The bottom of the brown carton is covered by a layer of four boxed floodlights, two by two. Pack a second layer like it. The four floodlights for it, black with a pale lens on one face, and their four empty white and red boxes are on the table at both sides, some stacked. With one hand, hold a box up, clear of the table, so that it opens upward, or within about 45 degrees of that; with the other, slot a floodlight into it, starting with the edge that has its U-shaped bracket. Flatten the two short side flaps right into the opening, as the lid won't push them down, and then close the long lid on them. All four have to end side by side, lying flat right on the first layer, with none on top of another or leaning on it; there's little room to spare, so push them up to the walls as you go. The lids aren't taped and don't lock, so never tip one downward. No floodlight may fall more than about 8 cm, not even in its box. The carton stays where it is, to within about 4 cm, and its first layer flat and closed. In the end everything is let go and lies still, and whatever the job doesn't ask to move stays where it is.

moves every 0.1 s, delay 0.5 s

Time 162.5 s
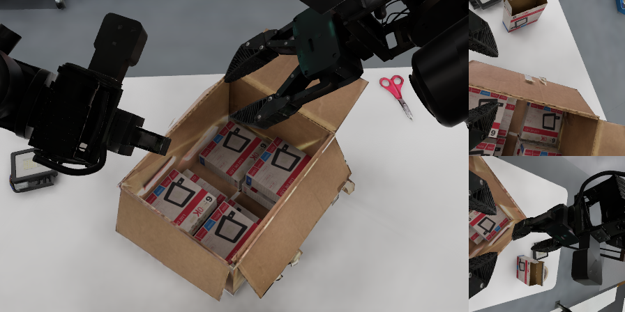C560 R496617337424565498488489599050e592609282 L462652347508589544594507467062e405598266

R472521479492496503500 L469517505501492499505
R481514486495497502500 L479512502500494499500
R481514486495497502500 L482514502500495499506
R476516483494496503500 L475519504501493499506
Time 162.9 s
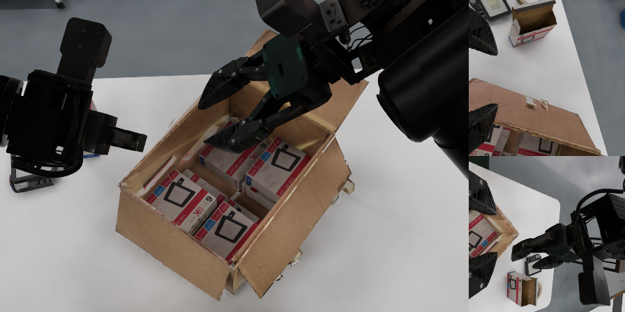C560 R487623331423562489484497599050e587614282 L451656349505589546597507477066e400601262

R472520479492495503500 L470524502501492499500
R481514486495497502500 L481516500500495499500
R485510489496498501500 L482515501500495499506
R485510489496498502500 L476518504501493498505
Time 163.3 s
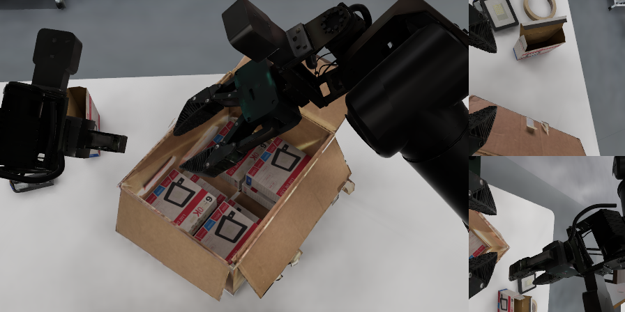C560 R479629325421559482480504598050e582618281 L441662351502588547599505486072e396603258

R483512487495497502500 L469525502500492499500
R488509491496498501500 L480517501500495500500
R494504494 L480516501500495499506
R497502497 L475520503501493499505
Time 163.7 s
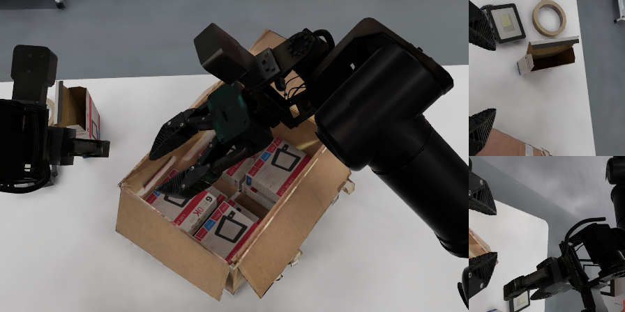C560 R471635319421555474475511596050e577622281 L432669352499587549600504495077e394606253

R497502497 L468524502500491499500
R497501497 L481517500500495499500
R498501497 L479516501500495500508
R498501498 L475520503500493499508
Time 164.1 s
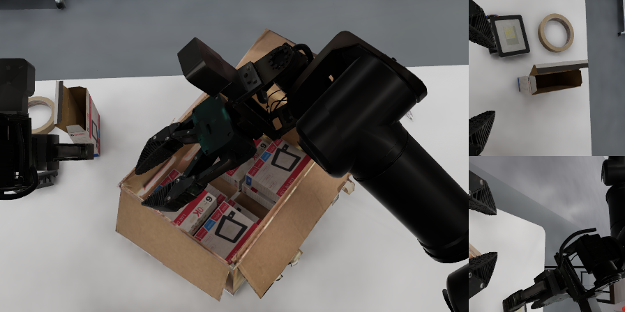C560 R467638316421553469473515595050e574624280 L422676353496587549600502504082e392608250

R498501498 L470524502500492499507
R499501498 L480518500500495499500
L486517501500497500500
L487518505500497500500
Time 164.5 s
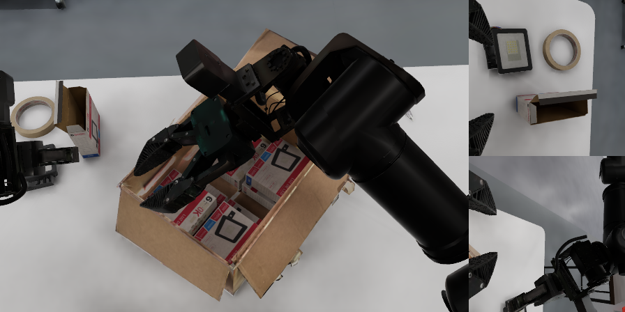C560 R466638315421553469473515595050e574624280 L412683354492586550599502513087e391610248

L488519503500497499500
L490515503500497500500
L493509501
L499508502
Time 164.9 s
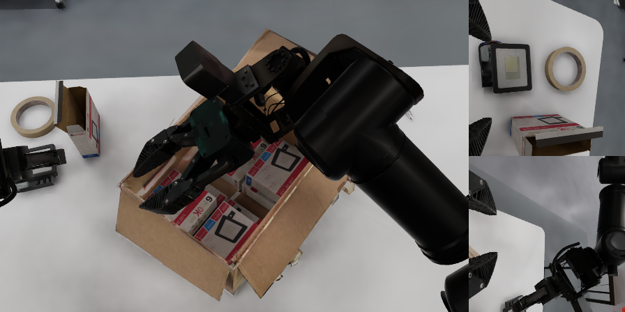C560 R466639315421553469473515595050e574624280 L403690355489586550598500521094e391611247

L499508504
L500508504
L499506504
L498506504
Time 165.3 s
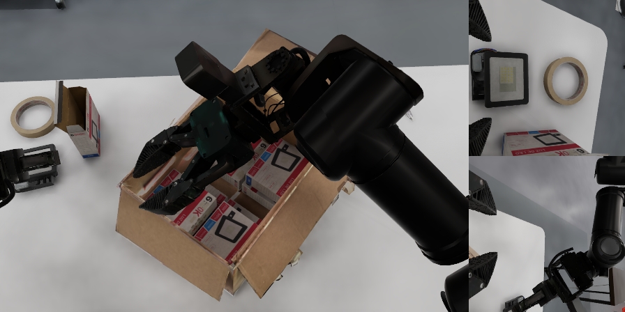C560 R466639315421553469473515595050e574624280 L399696356487586550597500525094e393613248

L499505504
L499504503
L499503503
L500501502
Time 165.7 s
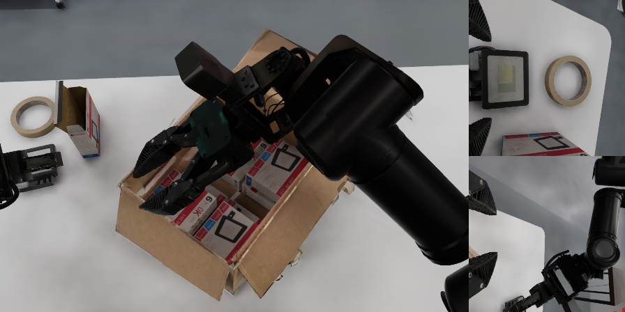C560 R466639315421553469473515595050e574624280 L398699357487586549597500525094e395613250

hold
hold
hold
L500500501
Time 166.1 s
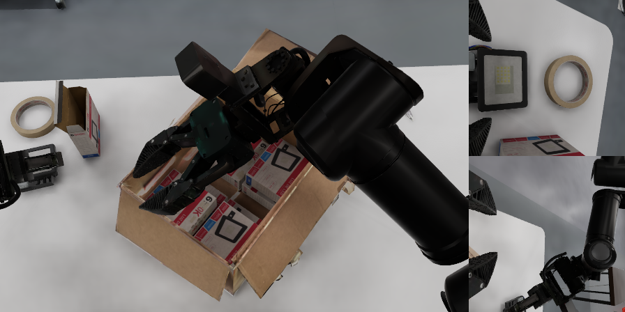C560 R466639315421553469473515595050e574624280 L398701358487586549597500525094e396614251

L500502502
L499504503499499499500
L500505504
L499504504
L499505503
L499506503
L499505503
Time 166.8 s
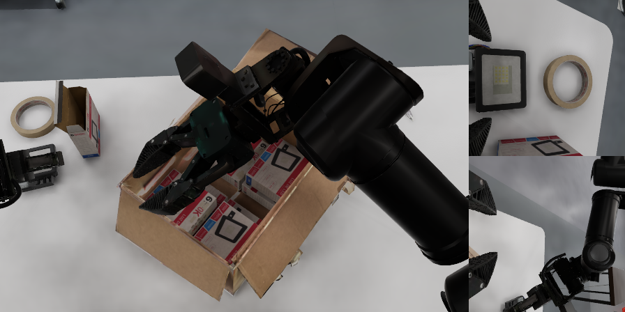C560 R466639315421553469473515595050e574624280 L398702359488586549597500525094e397614252

L499505503
L498505503
L499504502
L499505502
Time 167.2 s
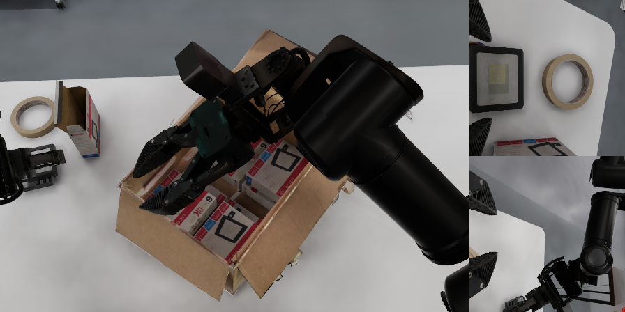C560 R466639315421553469473515595050e574624280 L398704361488586549597499526094e399614254

L499506503
L499505502
L499504502
L499505503
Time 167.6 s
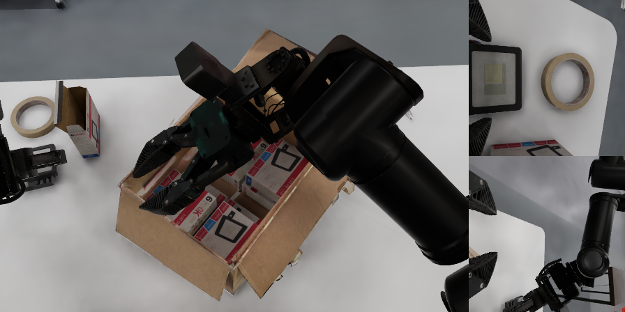C560 R466639315421553469473515595050e574624280 L397706362488587549597500526094e401614256

L499504502
L499502501500499500478
L499500501500499500478
L500500500500500500481
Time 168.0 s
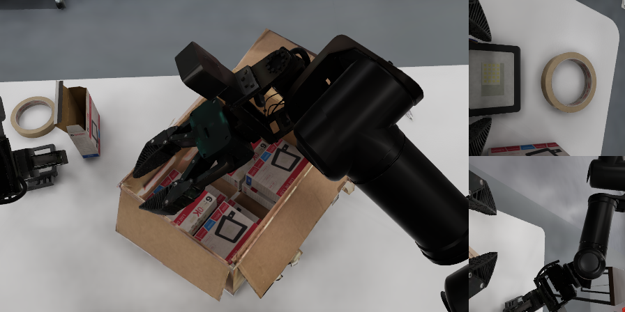C560 R466639315421553469473515595050e574624280 L397707363488586549597499526094e403614257

L500500499500500500483
L500500499500500500483
L500501499500500500483
hold
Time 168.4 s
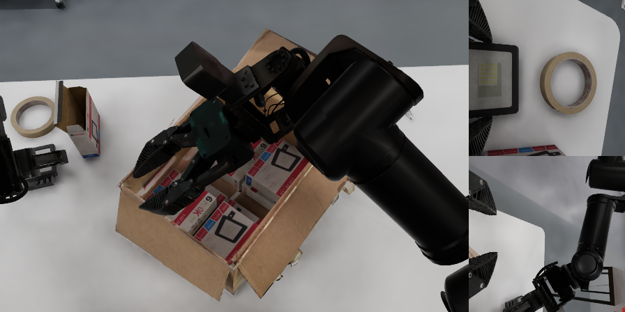C560 R466639315421553469473515595050e574624280 L397708364487586549597500526090e404614258

hold
hold
hold
L500494500
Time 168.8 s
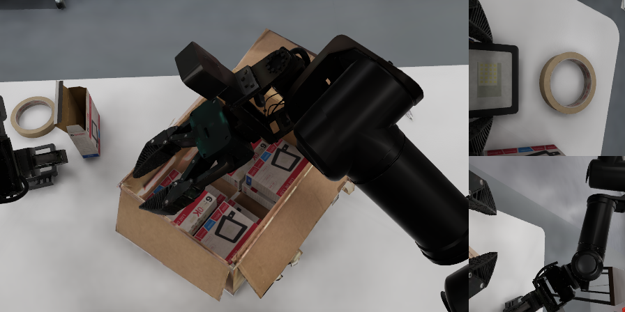C560 R466639315421553469473515595050e574624280 L397708363487586549597500526090e404614258

L500489500
R499500500 L501478500501501501490
L503468499502501501490
L510467493508503504490
L517472486513505507490
R499500500 L525481477514507507490
L526481477514508508490
L517489483508505505490
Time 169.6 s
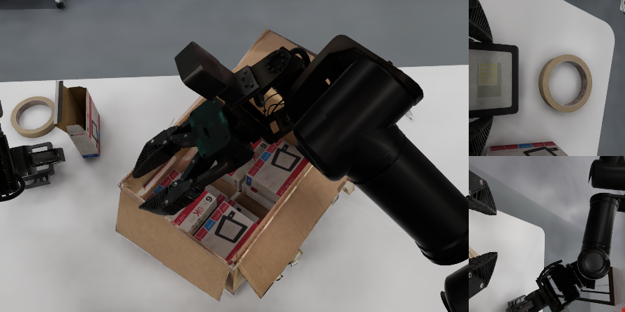C560 R466639315421552469473515595050e574624280 L397701362486586549597501526090e399614253

L518489484509505505490
R499500500 L517481482514506508490
L517491482508505505490
L518492482508504505490e496505481
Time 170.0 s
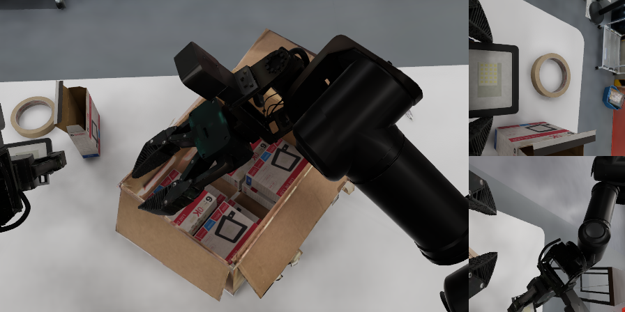C560 R466639315421552469473515595050e573624280 L403689356480572567598508520090e389615239

L517481482514505508490e494505477
L516490483508504505490
R499500500 L515491482508504505490
L517481482514506508490
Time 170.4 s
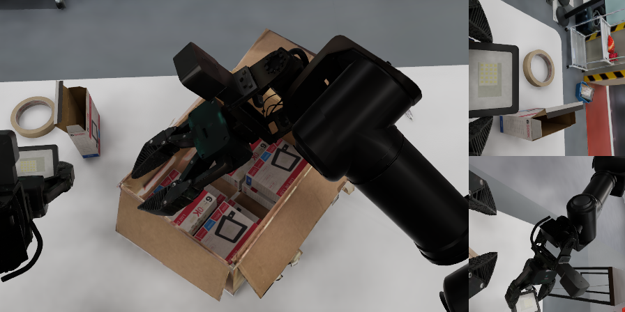C560 R466639314421552469473515595050e573625280 L410684350480561577598514515090e384616229

L515493482508505505490
L516493482507504505490
R499500500 L517481481513505508490
L516491484508504504490
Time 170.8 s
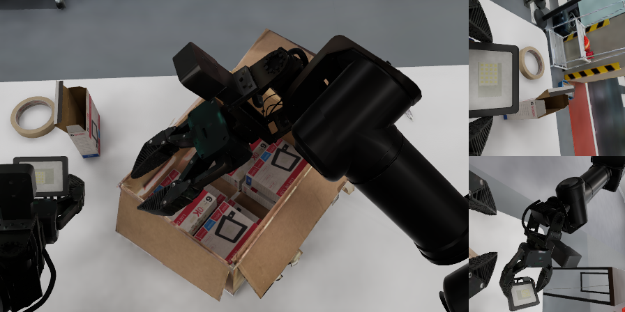C560 R465639315421553469473515595050e573624280 L415676345478544587597522513090e383617222

L514493483508504504490
L517480481513505508490
L516491482508504505490
L516489483508504505490
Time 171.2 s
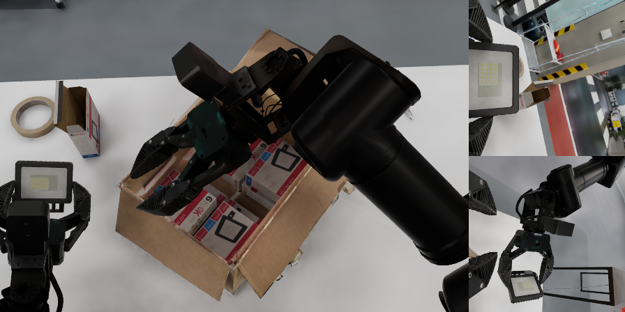C560 R465639315421553469473515595050e573624280 L422669338481526595594531511090e382617217

R499500500 L518482481512504507490
L518488482509504505490
L518488482508504505490
L521481480511505507490
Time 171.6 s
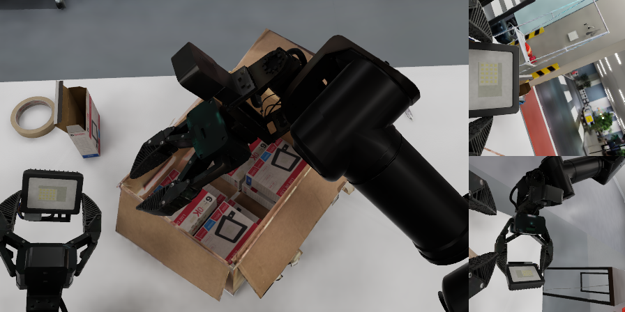C560 R465639315421552469473515595050e573624280 L428664331485512598592537510090e382618214

L519485482509504506490
R499500500 L518487482509504505490
R498501500 L521482480512505506490
R498501500 L517488484508504505490e503506492
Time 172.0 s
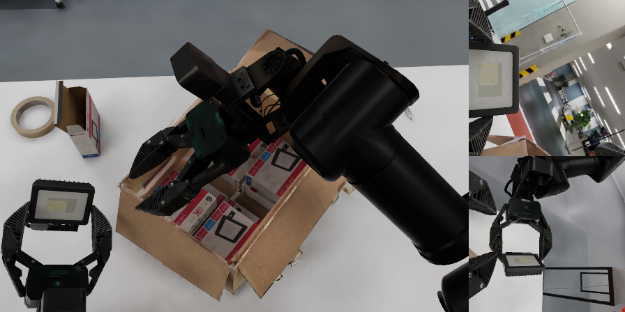C560 R465639314421552469473515595050e573624280 L435656325489495599589545511090e382619212

R493504498 L511493489505502503490e503505493
R488507496 L509491491505502503490
R484510492 L506495495503501502490
R485511492 L502499498
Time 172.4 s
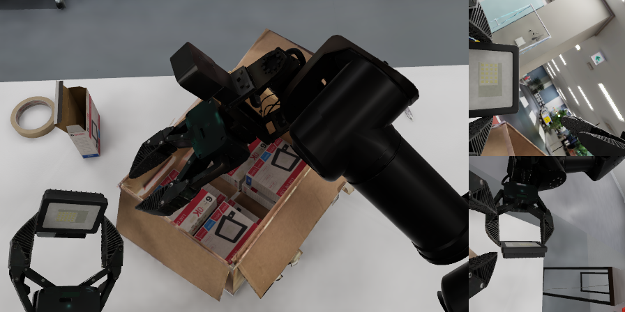C560 R465639315421553469473515595050e572625280 L443648317498478598585551514090e383620210

R487510493
R492506496
R494505496
R493505497
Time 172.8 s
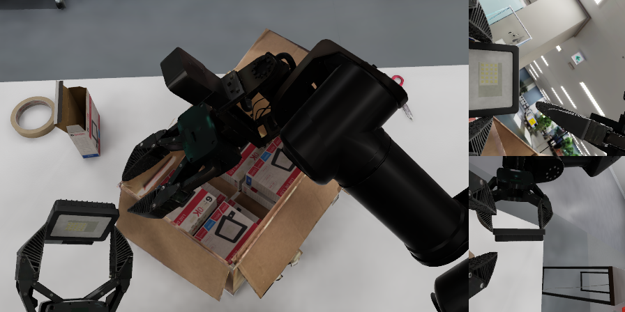C560 R461641314421553469473515595050e570625280 L447646313501473596583554515090e383621209

R493506496
R494505496
R494505497
R494505497e500497502 Le501503495
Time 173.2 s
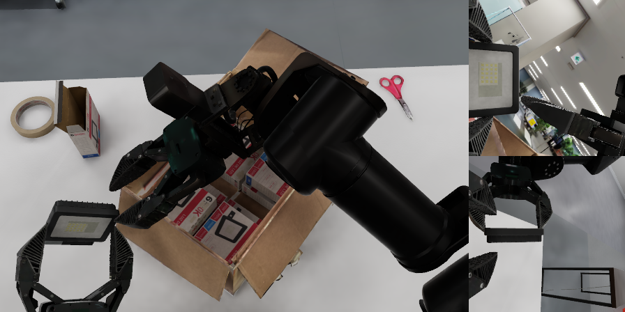C560 R457644312421553469473515595050e568627279 L447646313501473596583554515090e383621209

R494505497e501497502 Le502503494
R499503499500500500460
R500501500499500500460
R501500500499500500467
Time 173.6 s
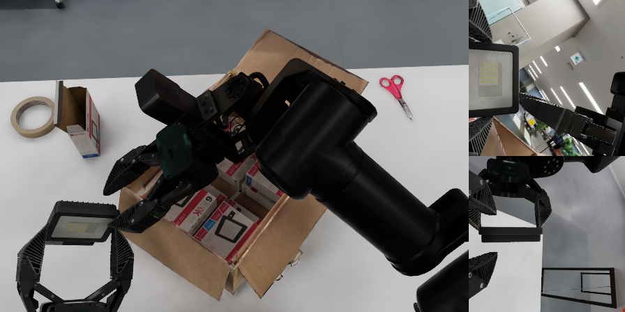C560 R454645311421553469473515595050e566628279 L447646313501472596583554515090e384622209

R501500500500500500485
R500500499500500500486
R500500499500500500486
R501500499500500500486
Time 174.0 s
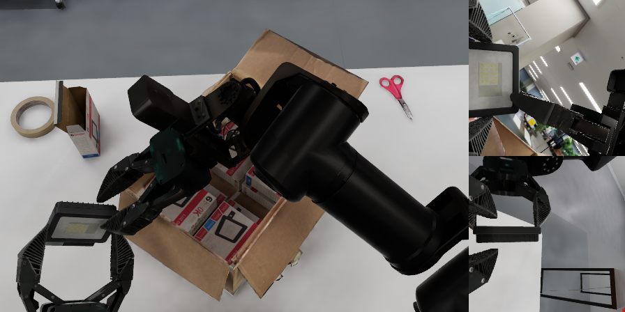C560 R452647310421552469473515595023e566627279 L447646313501473596583554515090e384622208

hold
hold
hold
hold
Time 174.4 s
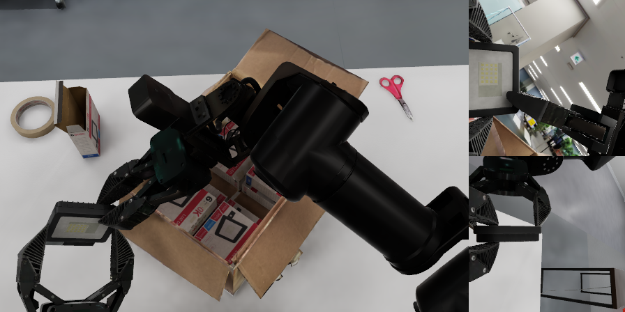C560 R453646310421552469473515595022e566627279 L447646313501473596583554515090e384622207

L499500500500500500514
hold
L499500500
L500501499
L500504491
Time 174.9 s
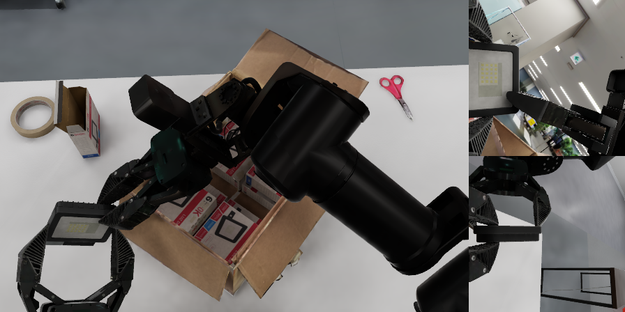C560 R453646310421552469473515595022e566627279 L447646313501472596583554515090e384622207

L499506484
R500500503 L499510473
R500500503e503495504 L500511466
Re504494504 L501510475
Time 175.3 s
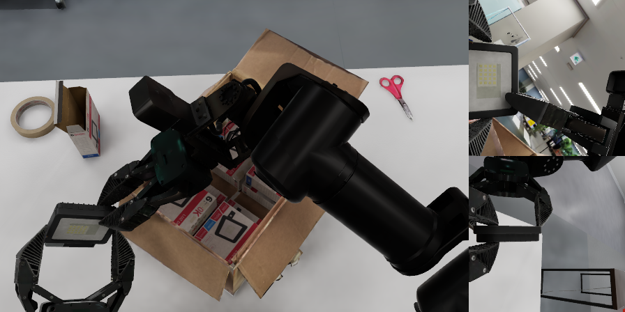C560 R453647310421552469473516595022e566627279 L447645313501472596583554515094e384622207

L501508481e501501486
L500507479e501501484
R502494504502499500490 L494512492498500498500
R504489509504499500490 L489512509497499496500
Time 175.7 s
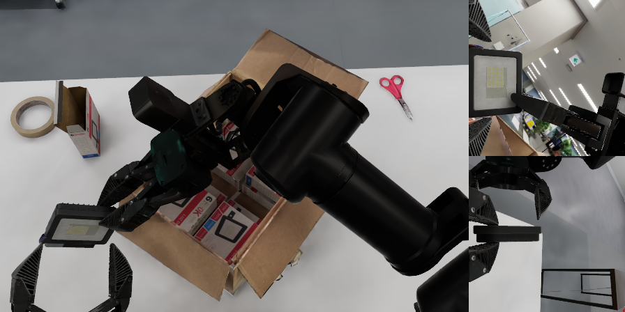C560 R453647310420552469473516595022e567627279 L446648304501471596583554516094e383621204

R508482517508499499490 L484513521497499495494
R510478521510499498490 L482514525497499494494
R511475523511499498490 L479515527496499494495
R508483515507499499490 L487509518498499496500
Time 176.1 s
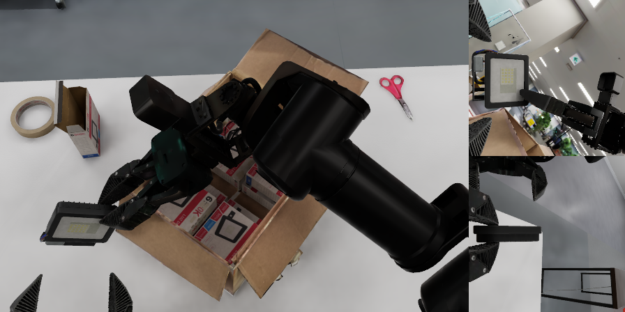C560 R453646310421553469472515595022e568625281 L446651298501473596584553514094e383621200

R509484516507500499490 L487509518498499496494e505507500
R512481522509499499490 L484514523496499493495e506508501
R514476527511499499490 L478516525496498494500
R510485518507500499490 L486510517498499496500
